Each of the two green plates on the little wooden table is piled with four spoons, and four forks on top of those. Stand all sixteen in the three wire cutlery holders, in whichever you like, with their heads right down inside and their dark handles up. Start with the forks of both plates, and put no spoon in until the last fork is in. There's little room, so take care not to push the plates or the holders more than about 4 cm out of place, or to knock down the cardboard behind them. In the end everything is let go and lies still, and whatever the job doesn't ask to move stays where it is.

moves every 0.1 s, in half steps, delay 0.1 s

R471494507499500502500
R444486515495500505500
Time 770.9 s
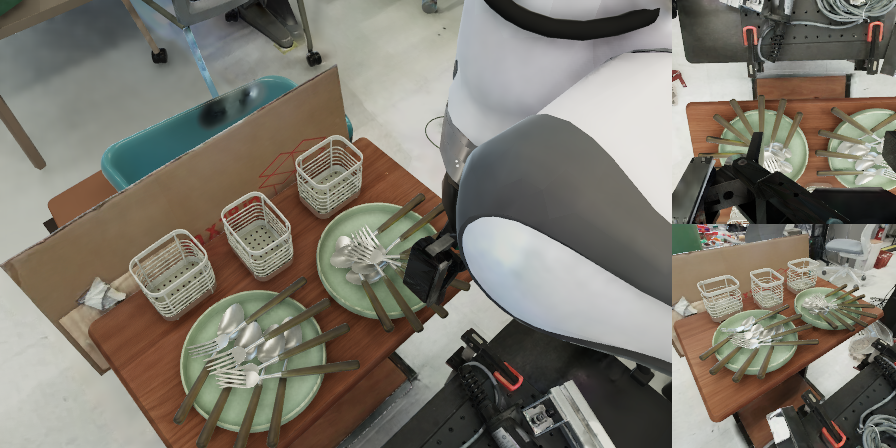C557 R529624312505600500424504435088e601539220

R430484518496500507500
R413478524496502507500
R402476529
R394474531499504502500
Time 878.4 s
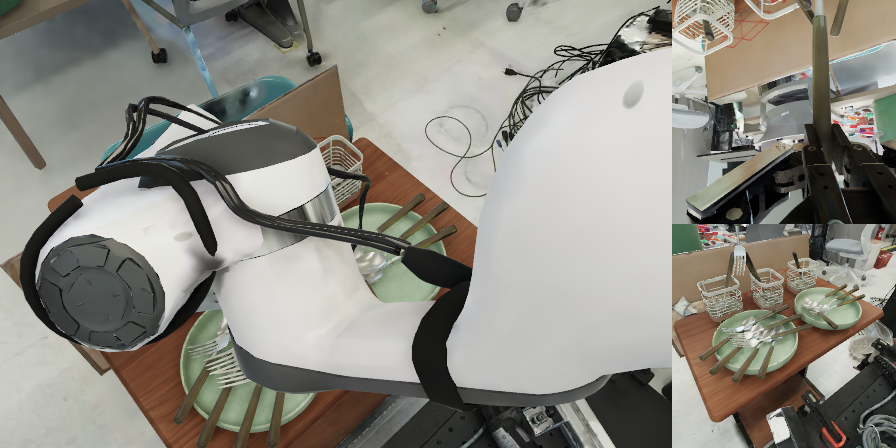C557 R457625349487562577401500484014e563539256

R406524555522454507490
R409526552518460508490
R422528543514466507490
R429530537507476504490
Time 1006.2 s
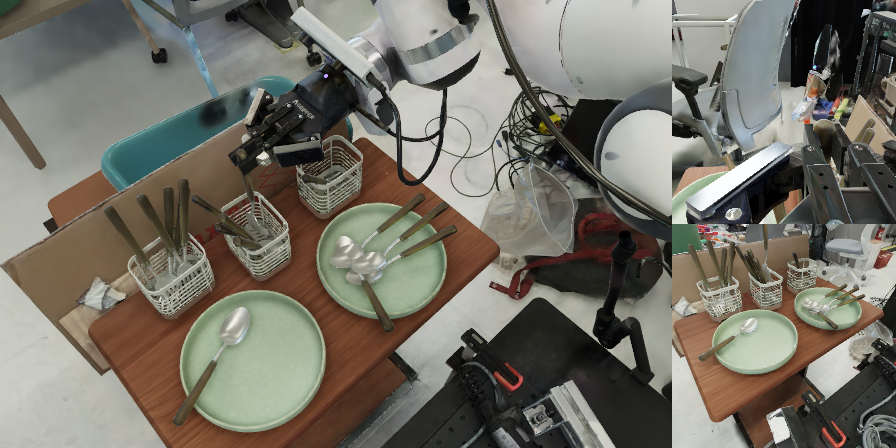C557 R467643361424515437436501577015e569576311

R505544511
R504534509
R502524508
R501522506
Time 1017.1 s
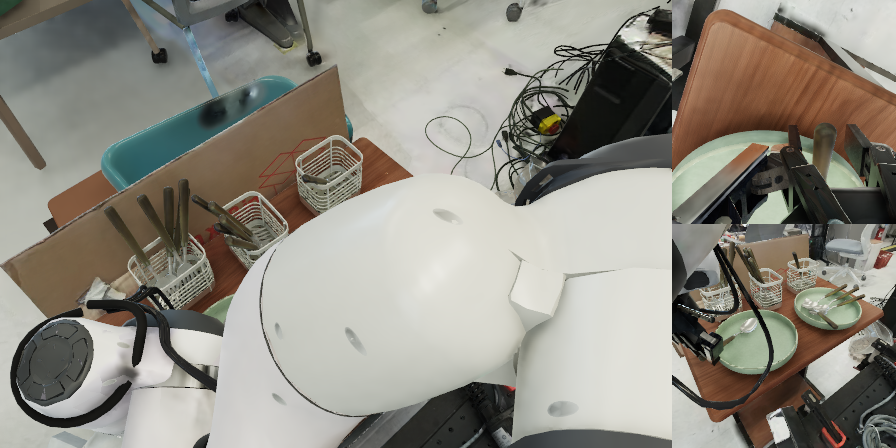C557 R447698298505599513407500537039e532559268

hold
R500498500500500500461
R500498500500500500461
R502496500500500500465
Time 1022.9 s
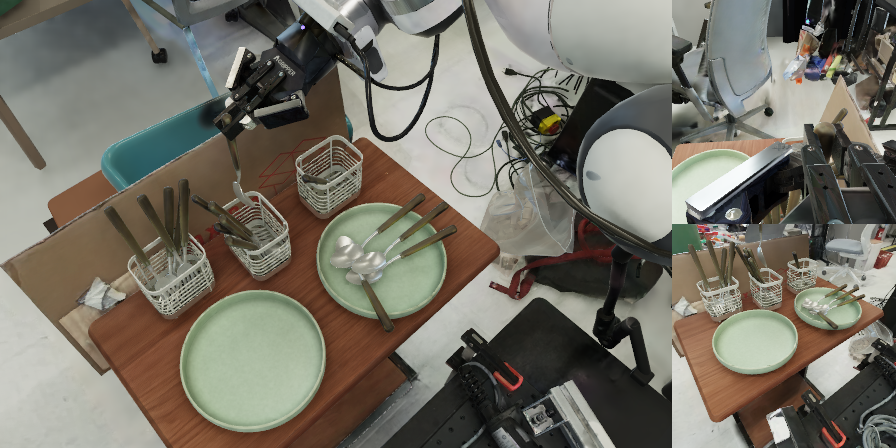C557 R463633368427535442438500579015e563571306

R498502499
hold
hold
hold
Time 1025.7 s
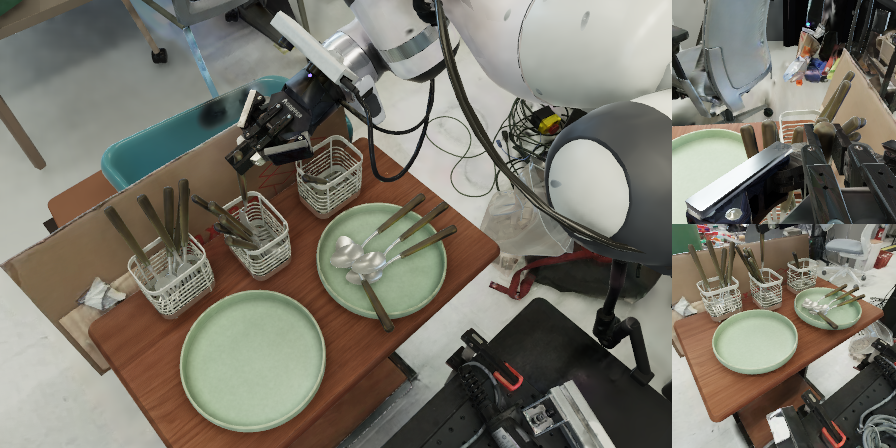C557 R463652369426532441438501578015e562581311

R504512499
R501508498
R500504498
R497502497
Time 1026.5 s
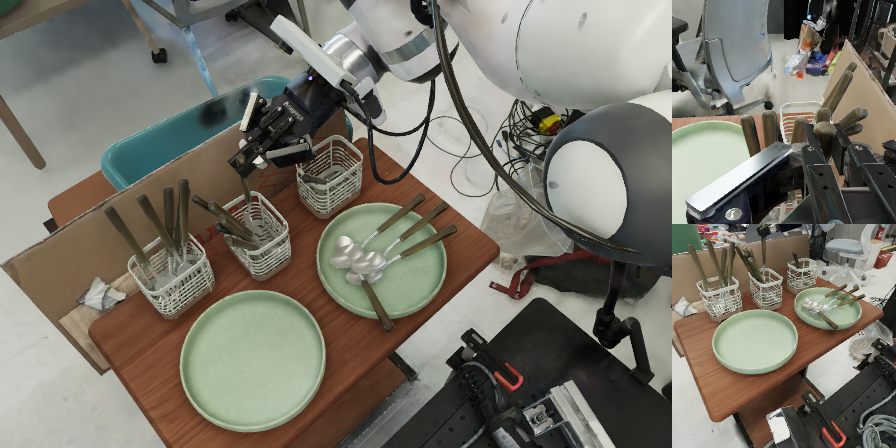C557 R464654369427534441438500578015e562581311

hold
hold
R500498500500500500516
R500496500500500500516
R502496500500500500516
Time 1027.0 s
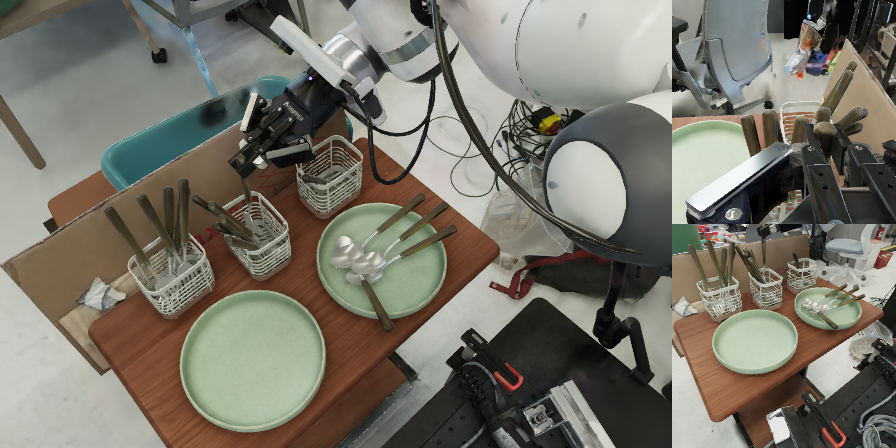C557 R464655369427535441438500578019e562581311

R502494501500500500507
R515470511
R529446520
R555436526505500495500
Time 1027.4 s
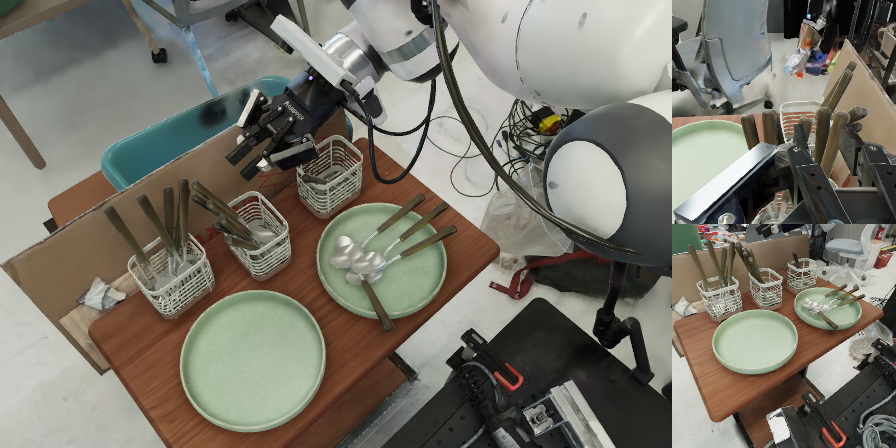C557 R464654369427535442438500578031e562580311

R578432525507500488500
R589438520509500484500
R597450510510502479515
R601464501509502475515
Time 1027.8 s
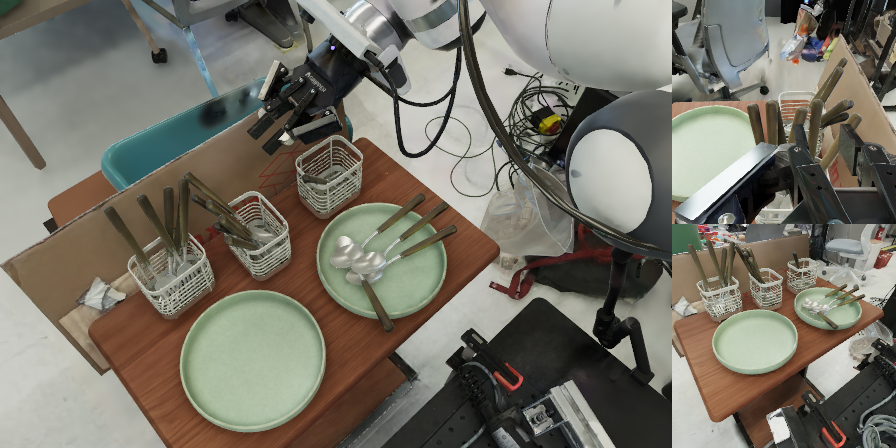C557 R474647375428543445438497578032e565576309

R605476492509502475512
R577482486502502481500
R576490484504502483500
R581498487506502480500
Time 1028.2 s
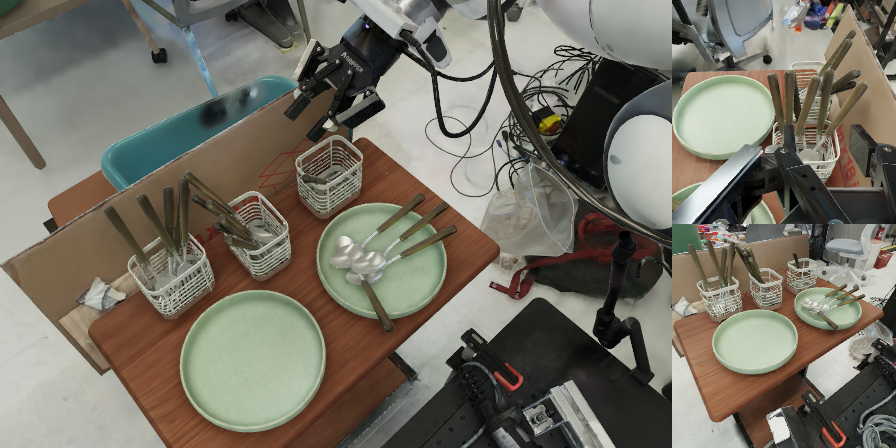C557 R487644378433554449438498579045e568568305

R594504490509502477500
R571500490507502484500
R572504491511504485500
R576514493513502485500
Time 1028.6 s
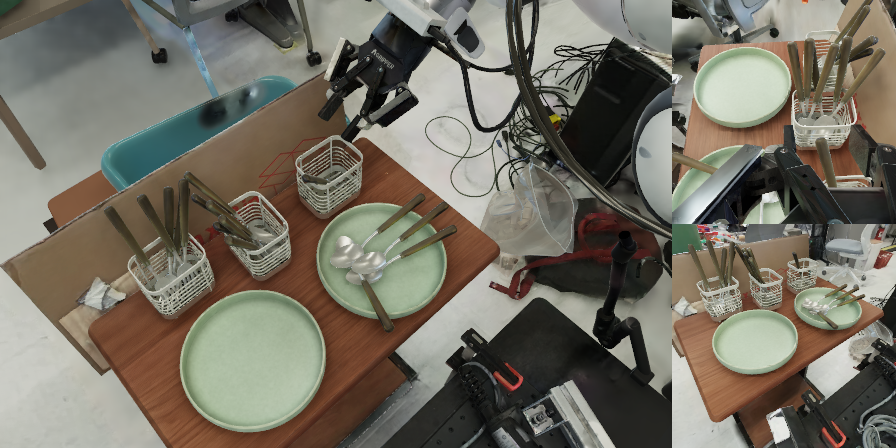C557 R498644378439563452438500579045e570564302

R589522494516502480500
R568514490511502485500
R568518490511502485500
R571526490513500485500
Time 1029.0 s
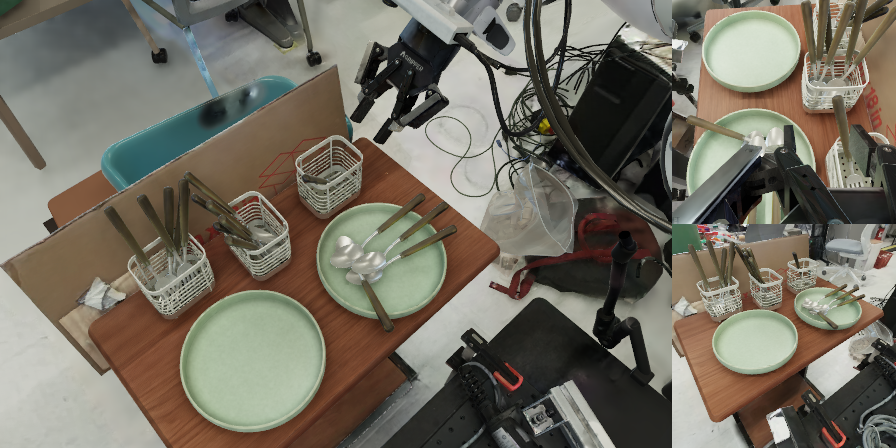C557 R509648380444571457439500579045e572560299

R582536491514500482500
R563526489511500487500
R563530489511500485500
R566536491512500483500
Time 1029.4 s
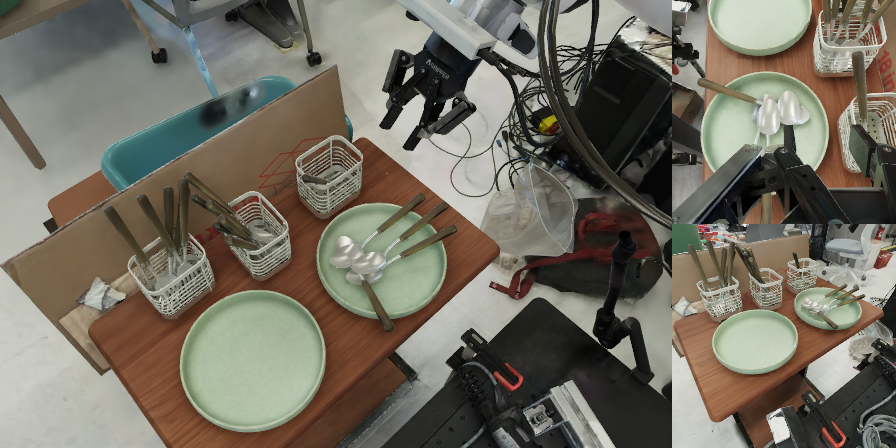C557 R520653381451578462439500580045e573557296

R574544493516500480500
R555532489511500485500
R553538488511500485500
R555544489514500482500
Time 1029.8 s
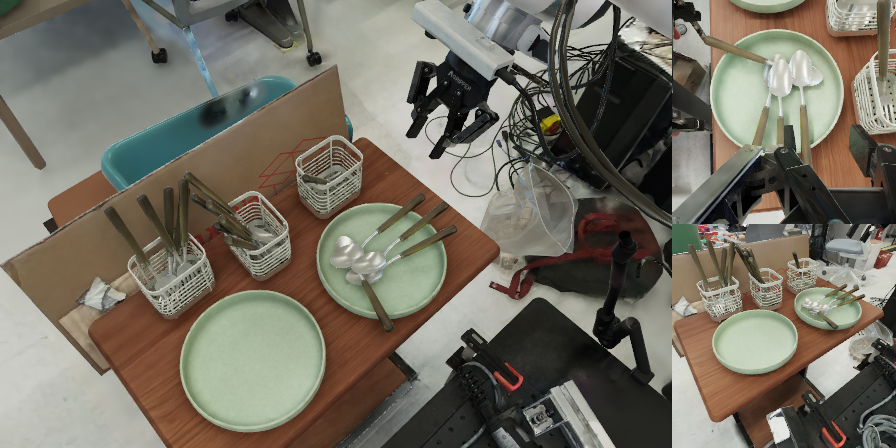C557 R530659382458585468440501580045e574555294

R564556491516500480500
R546540487511500485500
R538544485509500488500
R528546487509500488500
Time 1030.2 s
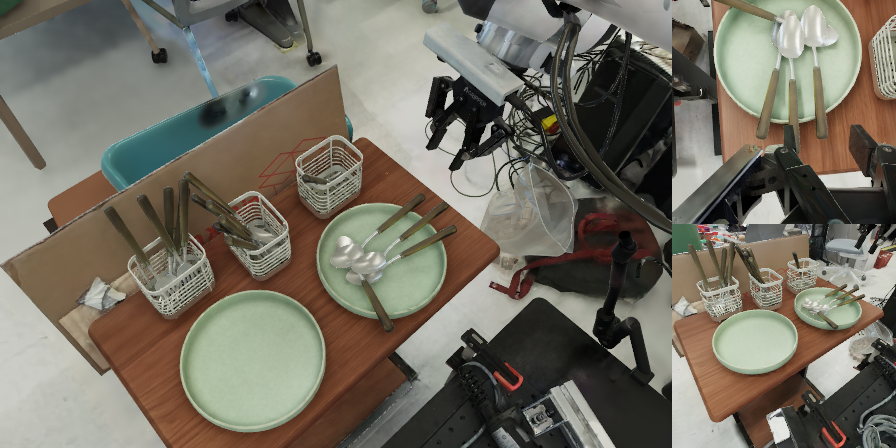C557 R538666383466590474441500580045e574554293

R524550488509500488500
R517538486508498490500
R509534486504498493500
R506530488
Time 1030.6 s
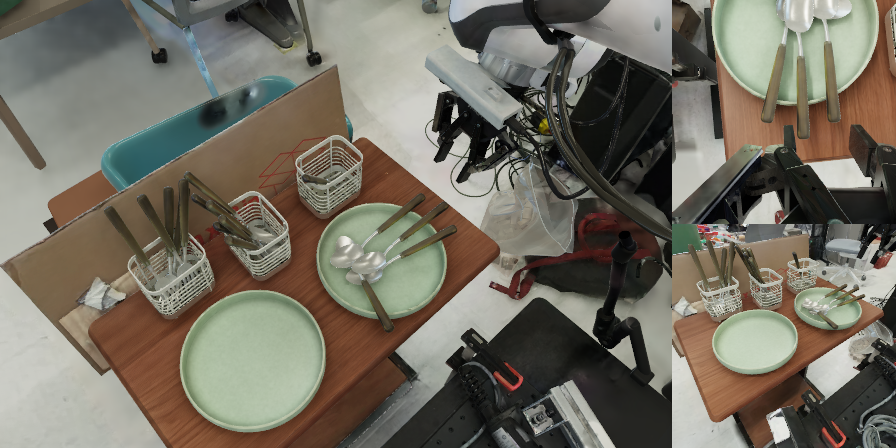C557 R542673382471593478441500581045e573554292

R502530491
R503528493
R501528494
R499528496
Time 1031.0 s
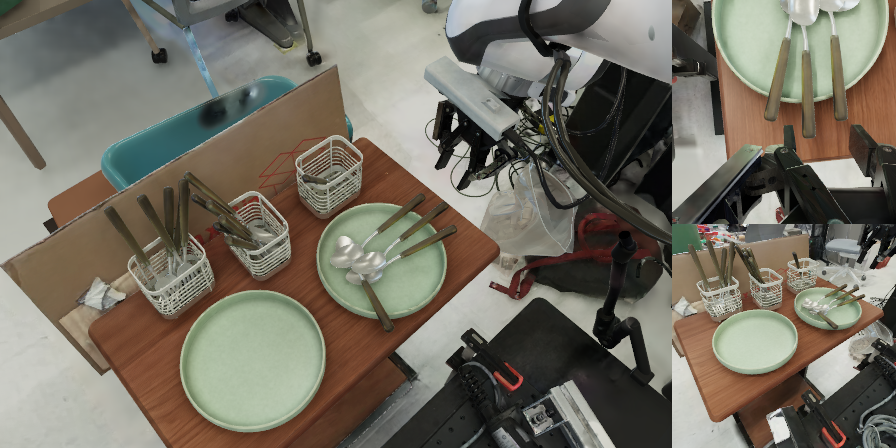C557 R543676382472594479441500580045e573554292

R497528497
R497528497
R495526497
R495522497
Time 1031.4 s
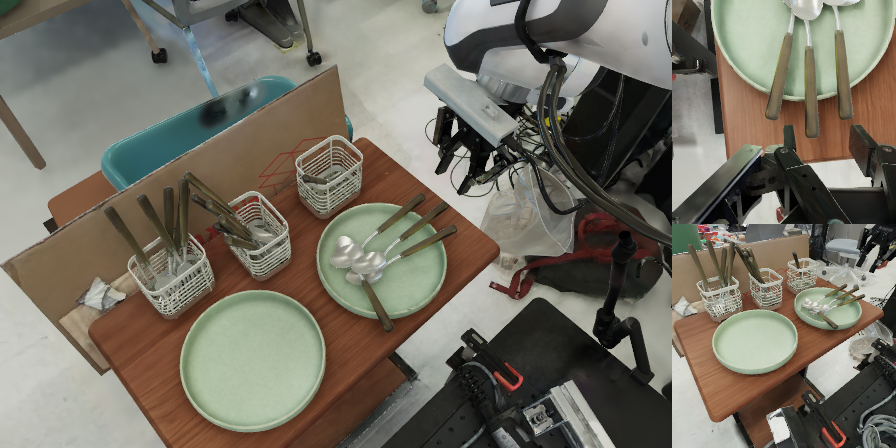C557 R543679381473594479441500580045e573554293

R493516497
R493512497
R493510497
R493508497
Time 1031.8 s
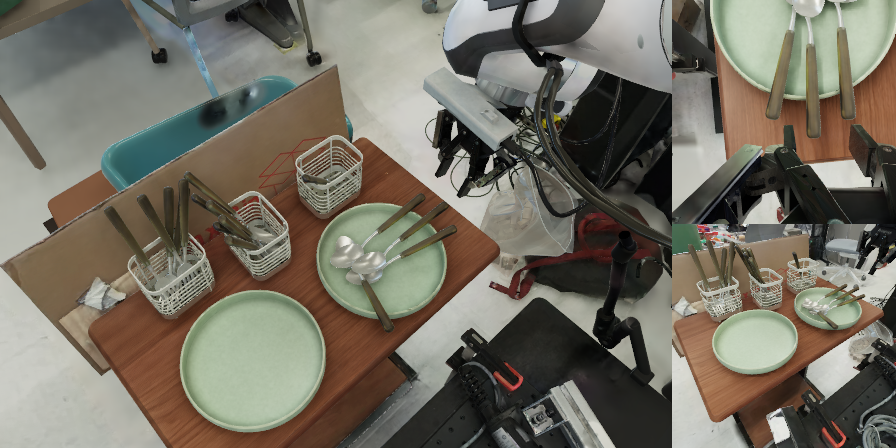C557 R543680381473594479440501580045e572555294

R493508497
R494506499
R496504499
R496500501
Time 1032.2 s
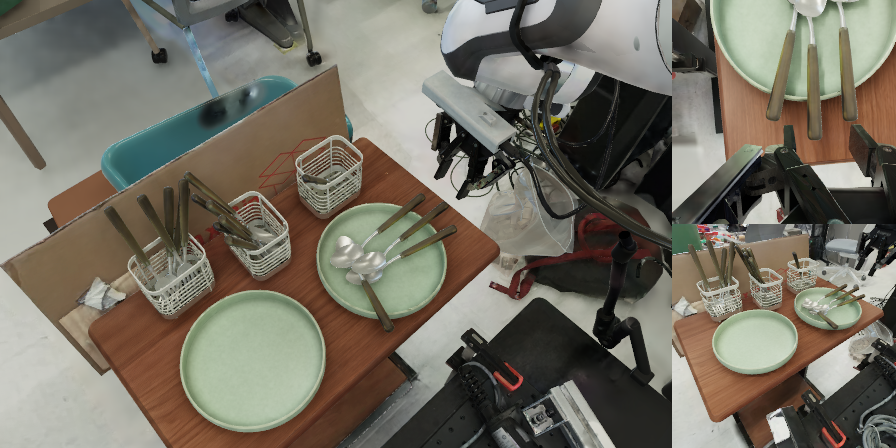C557 R543681381473594479440501580045e572555294

R496498501
R496498501
hold
hold
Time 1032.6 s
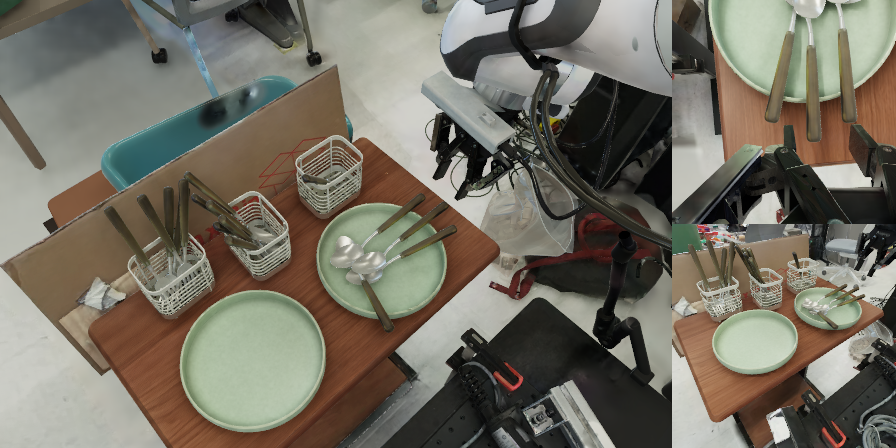C557 R543682381473594479440501580045e572556294

hold
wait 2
R494524501502500500482
R488546503502500500482
R486558501500500500485
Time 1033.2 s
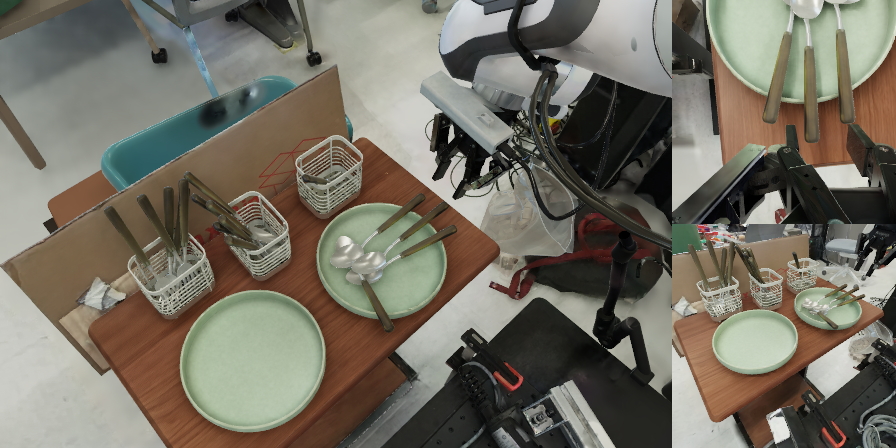C557 R542682381472594480440500580037e572556295

R491562498
R496556501
R499546502
R499530504
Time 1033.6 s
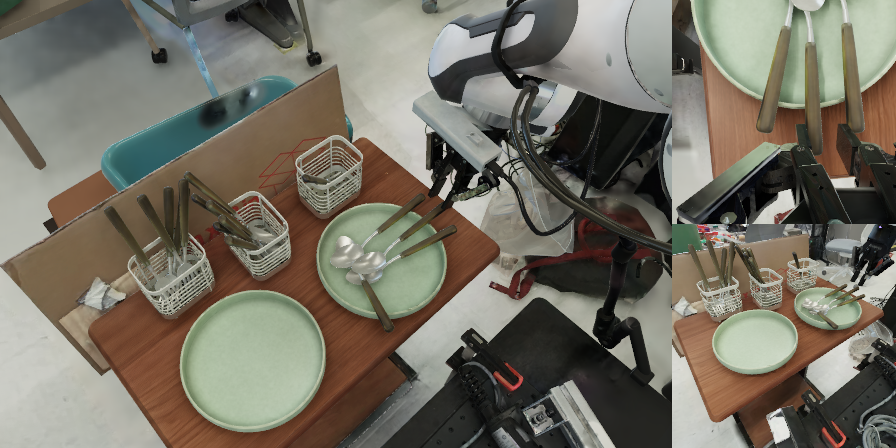C557 R541691381473594479440500580027e571559298

R499524506
R499520506
R499520506
R499516506
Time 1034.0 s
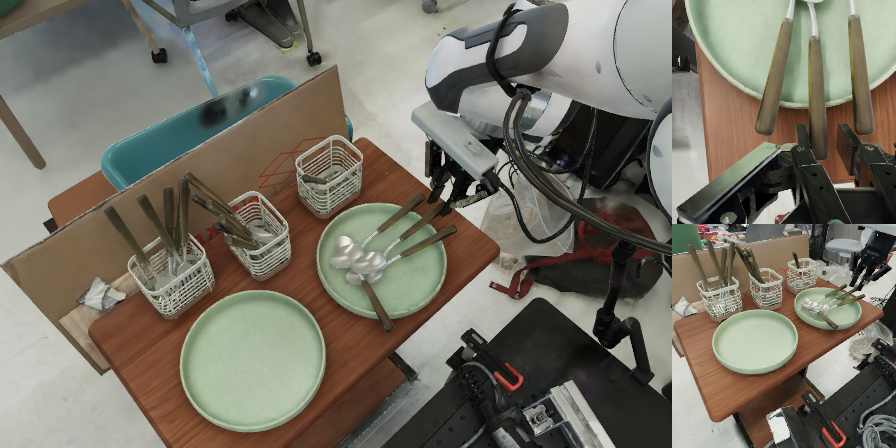C557 R541695380473594479440500580027e570561299

R500516502
R502514500
R501514498
R501510498
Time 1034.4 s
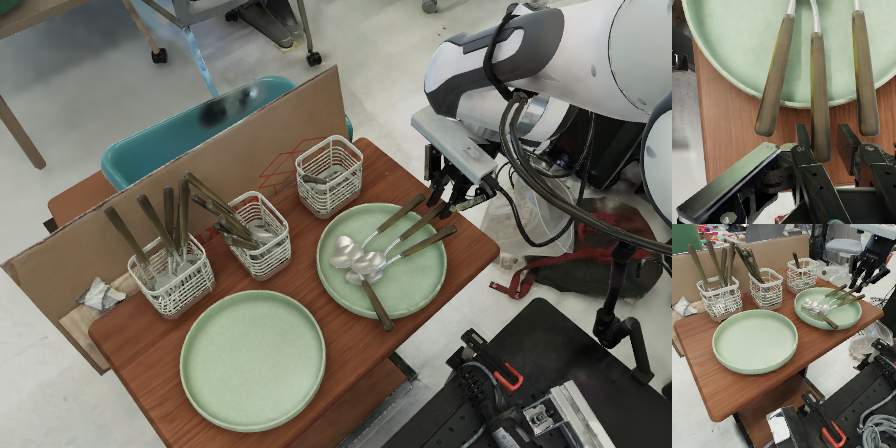C557 R541697380473594479440500580027e570562300

R501506498
R501504498
hold
hold
R501502498500500500473
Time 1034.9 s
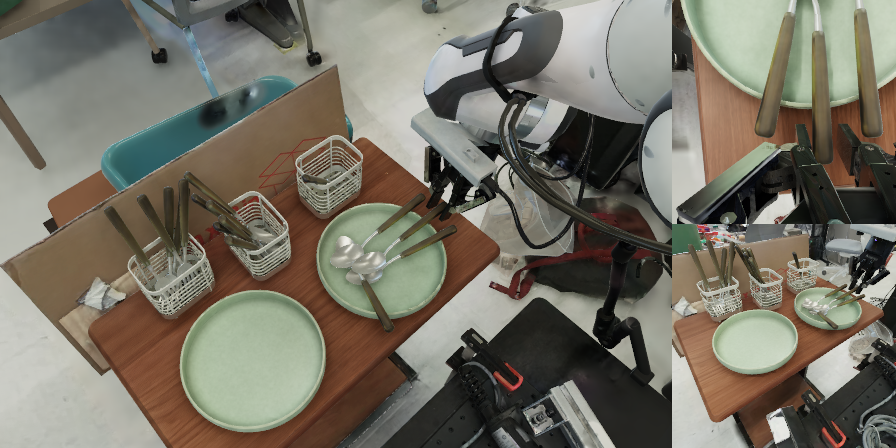C557 R541697380473594479440500580027e570562300

R500500500500500500473
R500500500500500500476
R500500500500500500486
R500498500500500500486
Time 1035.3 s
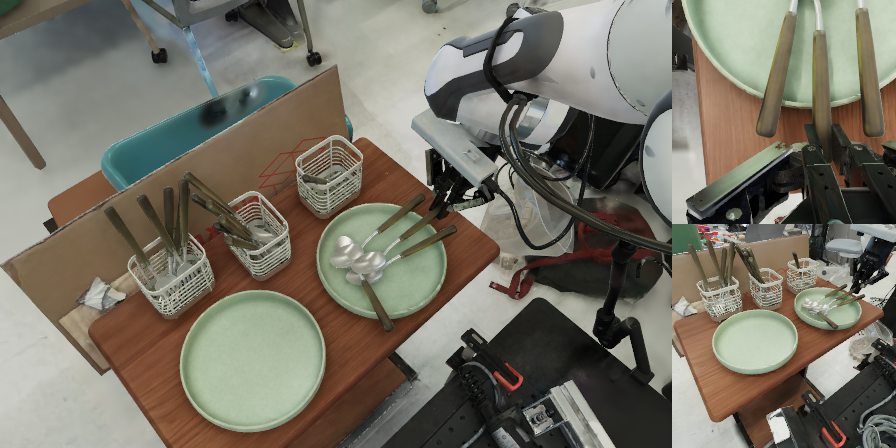C557 R541698380473594479440500580015e570562300

R500498500500500500486
R502476501
R503456503
R505416505501496498490
R508382506501490496490
R509368504506478488490
R511368504510468481490
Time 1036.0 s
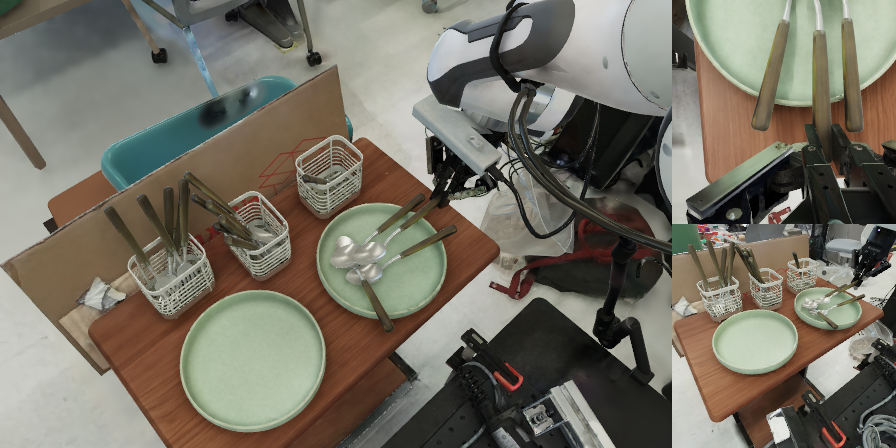C557 R541689382473594481438498578015e571559297

R505382503515462476490
R497394503518458473490
R489404505520458473490
R487410507523458474490
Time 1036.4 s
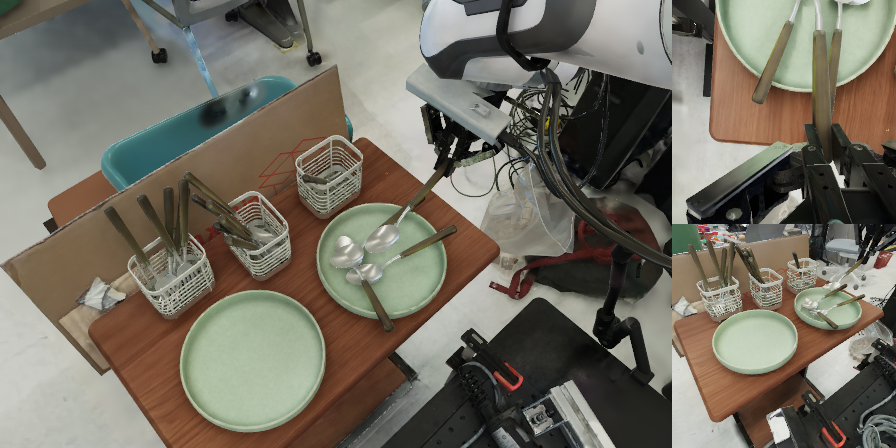C557 R540673385484598487424497565015e571552290

R484412510525458476490
R483412516528458477490
R480414519530458479490
R476418520532458480490
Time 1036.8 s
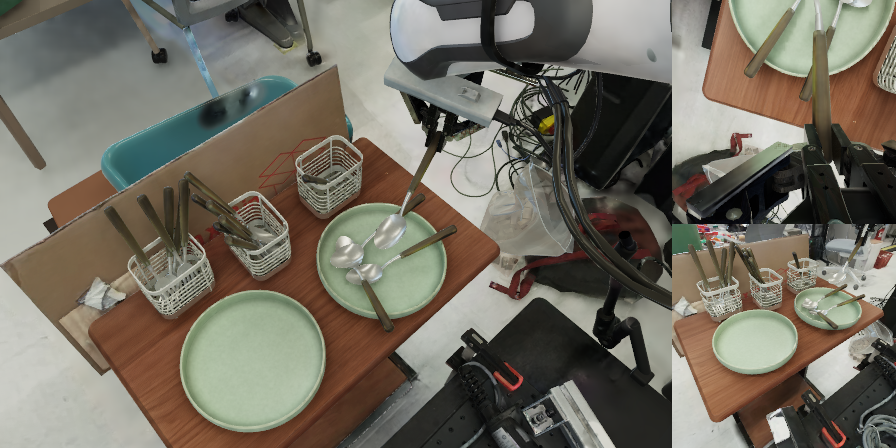C557 R535661387496600497412498547015e569548284

R472420521533458482490
R470422519533456484490
R468424520534456486490
R464426521534456488490
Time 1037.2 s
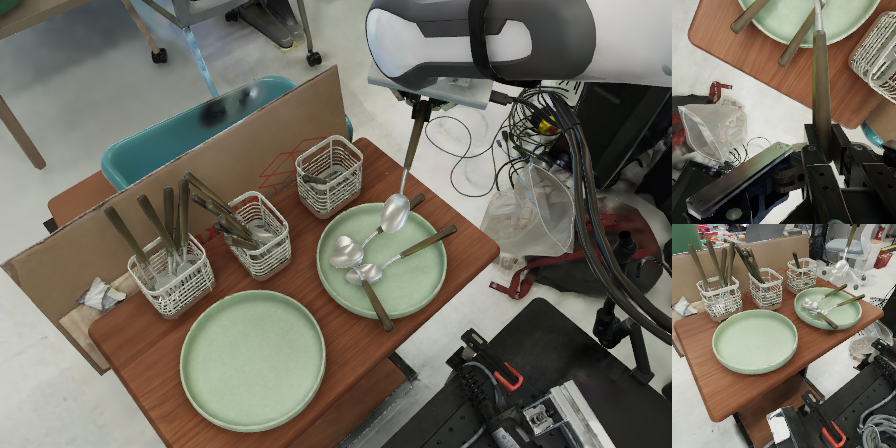C557 R528650392502599514404498527014e569545278

R460430522535458492490
R456432523536458494490
R452438523536458494490
R448442524536456496490
